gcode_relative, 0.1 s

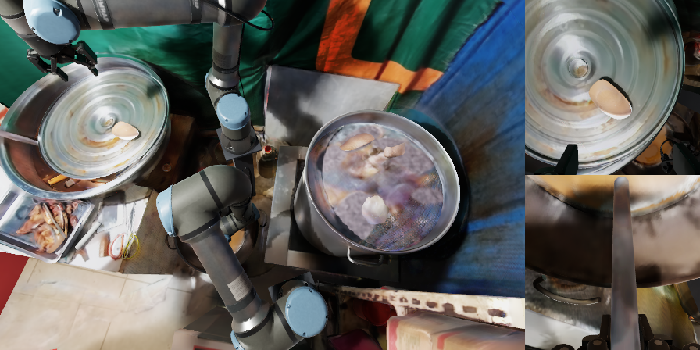R -75 118 488, 53 10 -84, -19 98 0, 24. L -401 466 1158, 1 5 -100, 99 -11 1, 80. Camera -84 -218 1749, 12 34 -93, 94 -33 0

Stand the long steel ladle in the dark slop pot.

T1 G91 G1 X0.0 Y0.0 Z0.0 A0.0 B0.0 C0.0 S0.1
T2 G91 G1 X0.0 Y0.0 Z0.0 A0.0 B0.0 C0.0 S80.4
